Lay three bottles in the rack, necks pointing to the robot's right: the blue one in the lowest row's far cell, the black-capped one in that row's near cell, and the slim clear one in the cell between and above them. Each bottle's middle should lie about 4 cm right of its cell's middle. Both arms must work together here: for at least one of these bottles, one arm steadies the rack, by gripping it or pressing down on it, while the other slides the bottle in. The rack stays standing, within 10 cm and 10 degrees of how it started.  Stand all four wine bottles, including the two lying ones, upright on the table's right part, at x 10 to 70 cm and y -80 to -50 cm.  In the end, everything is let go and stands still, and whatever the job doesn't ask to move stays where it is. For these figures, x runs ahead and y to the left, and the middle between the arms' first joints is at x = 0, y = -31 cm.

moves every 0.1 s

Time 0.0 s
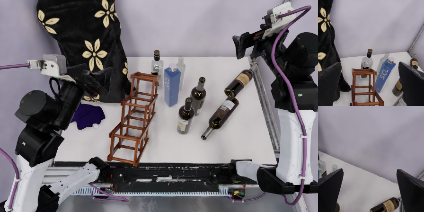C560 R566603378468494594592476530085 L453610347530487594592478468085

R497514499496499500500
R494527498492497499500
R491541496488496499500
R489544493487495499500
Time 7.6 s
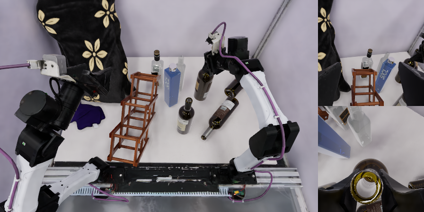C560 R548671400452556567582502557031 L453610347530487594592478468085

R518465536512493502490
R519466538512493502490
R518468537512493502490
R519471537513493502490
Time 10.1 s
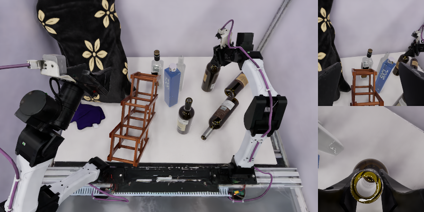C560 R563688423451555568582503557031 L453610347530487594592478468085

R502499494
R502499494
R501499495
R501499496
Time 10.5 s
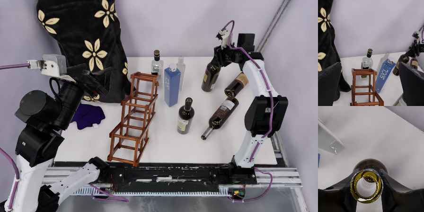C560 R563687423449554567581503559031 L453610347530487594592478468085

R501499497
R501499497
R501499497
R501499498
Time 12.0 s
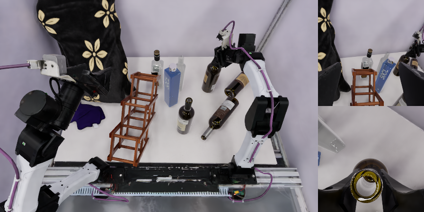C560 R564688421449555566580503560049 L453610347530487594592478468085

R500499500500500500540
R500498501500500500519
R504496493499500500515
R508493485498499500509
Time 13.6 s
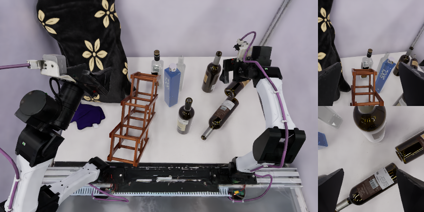C560 R576683392474567570596513524084 L453610347530487594592478468085

R498529478489525502500
R498531478489526502500
R498532478489526502500
R498533477489526502500
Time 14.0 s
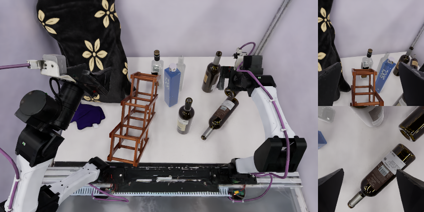C560 R574690383487573567599517502084 L453610347530487594592478468085

R498533476489526501500
R498535474489526501500
R498536472489526501500
R498536472489527501500
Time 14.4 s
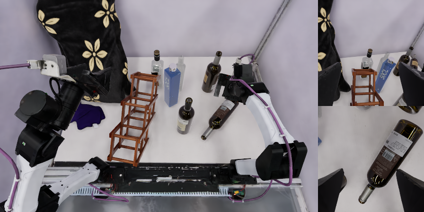C560 R572699375499579561596518478084 L453610347530487594592478468085

R499536471489527501500
R498536471489527500500
R499537470488527500500
R499535472489525499500
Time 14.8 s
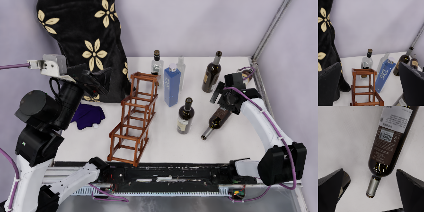C560 R570707366509585552588517456084 L453610347530487594592478468085

R501528478491521498500
R502525480492517498500
R503522483493514497500
R502522483493512497500
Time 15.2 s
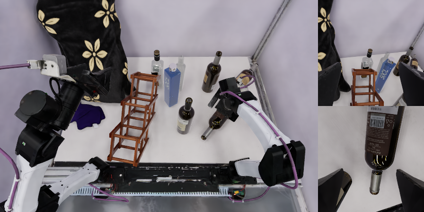C560 R570712360515588545580516442084 L453610347530487594592478468085

R502520484494510496500
R502518486494508496500
R504515490495506496500
R504514491495504496500
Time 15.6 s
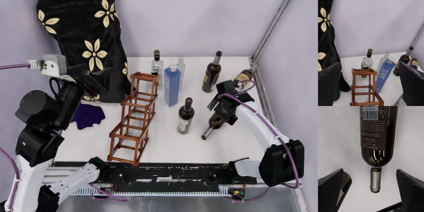C560 R569715358517589542576515436084 L453610347530487594592478468085

R503515490495503495500
R503516488494502495500
R502516488494502495500
R503514490494501495500
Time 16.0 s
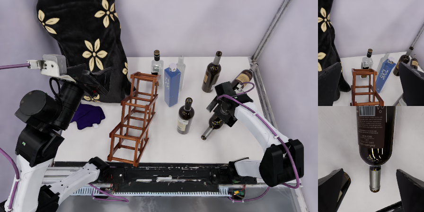C560 R568717356518590540574514435084 L453610347530487594592478468085

R504512492495501495500
R505511493496501495500
R505511494496500495500
R505511494496500495500
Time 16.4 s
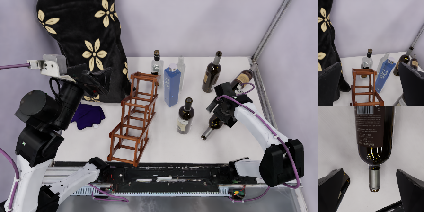C560 R568717355518590539574514434084 L453610347530487594592478468085

R505509495496500495500
R504509495496500495500
R503507497497500496500
R502506497497500497500
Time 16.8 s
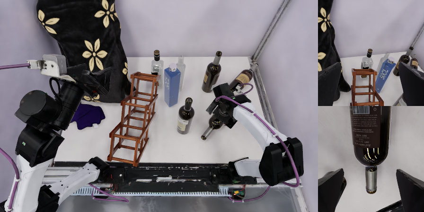C560 R569719355522590538575510434084 L453610347530487594592478468085

R501504498
hold
hold
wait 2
R499509511503499502500
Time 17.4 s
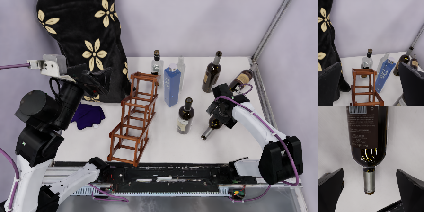C560 R570720354523590536575508434084 L453610347530487594592478468085

R498518522506498502500
R501530528506497502500
R503534532507497502500
R504525530507497503500
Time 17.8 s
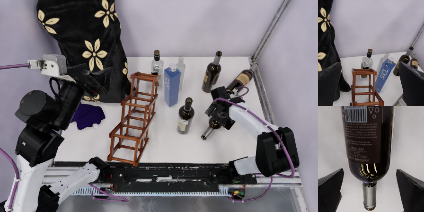C560 R571730357524591535575506434084 L453610347530487594592478468085

R505524528506497503500
R505525526506497503500
R505527519503498503500
R505526511500498502500
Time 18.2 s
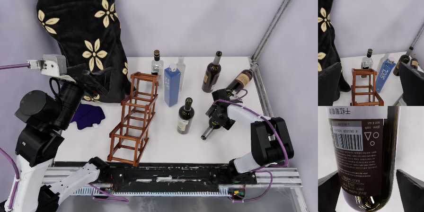C560 R574740360525590535574505433084 L453610347530487594592478468085

R501513511501498503500
R499504511503498503500
R498499510504498503500
R498498509503498503500
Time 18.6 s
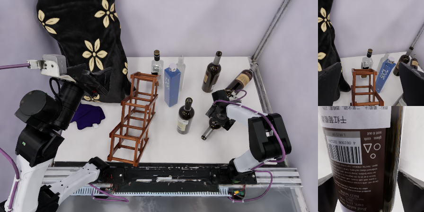C560 R575742361525591534574505433084 L453610347530487594592478468085

R498498507503498503500
R498498507502498503500
R498498506502498503460
R498498504502498502460
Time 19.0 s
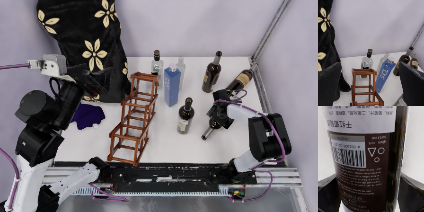C560 R574742362523591535575507434074 L453610347530487594592478468085

R498498503501498502460
R498498502501499501460
R498498502501500501460
R499493509505500501490
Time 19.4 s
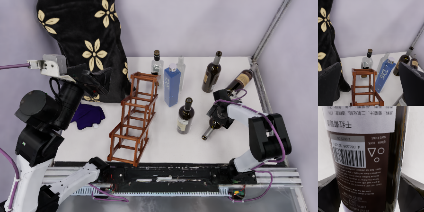C560 R574742362522591536575507435074 L453610347530487594592478468085

R499487517508501500490
R500479509505501500490
R501471501501501499490
R499452499500502502490
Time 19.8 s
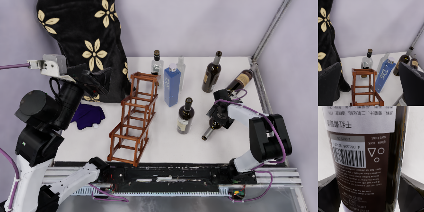C560 R574741361521592534576507435074 L453610347530487594592478468085

R496434501500503505490
R491427513503507512490
R488430519504511518490
R488444516502514522490
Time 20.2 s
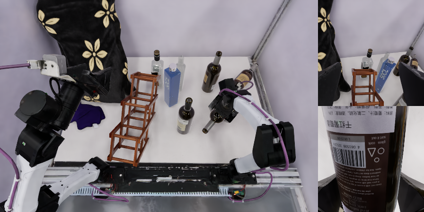C560 R571724364511594533572516432074 L453610347530487594592478468085

R488456512499514523490
R487463510497514523490
R486466512497513524490
R485467514497513524490
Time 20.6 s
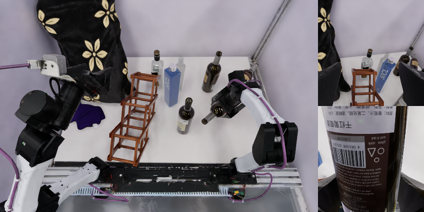C560 R569717366495596529558526423074 L453610347530487594592478468085

R485468515497514525490
R484467515497514525490
R484467516497513526490
R483466515496513526490
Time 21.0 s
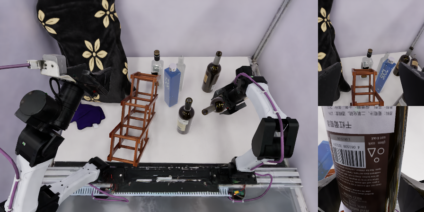C560 R567712368479594525542532415074 L453610347530487594592478468085

R484465515496513526490
R483464515496513527490
R483464515496513528490
R483463515495512528490
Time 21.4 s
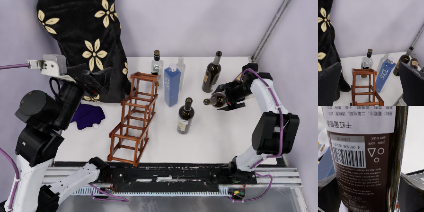C560 R564707372463590523524534409074 L453610347530487594592478468085

R483462515495512529490
R484460515495512529490
R484459515495512530490
R485458515495512531490
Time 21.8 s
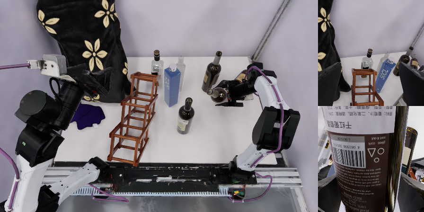C560 R563703375448582523506531405074 L453610347530487594592478468085

R485457516495512532490
R486457516494511532490
R486455516494511532490
R487455517495511533490
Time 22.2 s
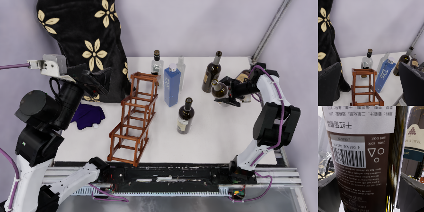C560 R561698379434571525490524404074 L453610347530487594592478468085

R489454517495511534490
R491456518496510534490
R493459520496509534490
R495469520497508533490
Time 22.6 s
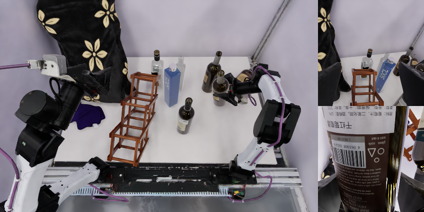C560 R560694383424558529475516404074 L453610347530487594592478468085

R497477519498507533490
R497494513499505527490
R497508508499503522490
R496509505500502517490
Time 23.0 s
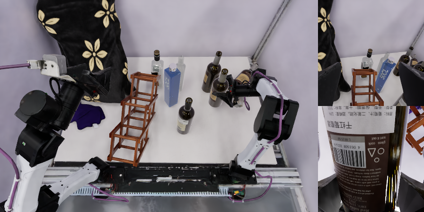C560 R561699387418548532468508406074 L453610347530487594592478468085

R496505504501501514490
R496500503501500513490
R496491503502500513490
R495491501500500513490
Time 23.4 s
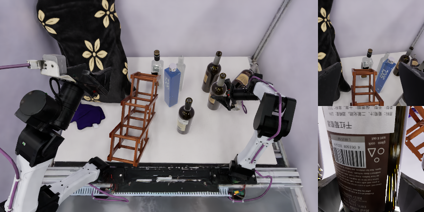C560 R561707387418547532467507406074 L453610347530487594592478468085

R495491498499500514490
R495488499499500514490
R495491499497500512490
R496495498496500509490
